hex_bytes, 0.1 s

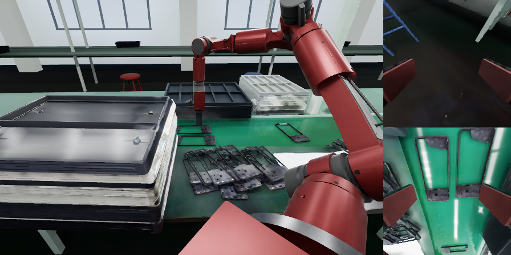R 31 364 720, 1 100 0, 0 0 100, 92. L -675 813 9, -55 66 52, 68 -1 73, 91. Base. Head -48 30. Camera 456, 0 50 87, 100 0 0

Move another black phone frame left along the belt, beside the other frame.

83381E75F7FC8297E200D80080080080080080001B800800800800800
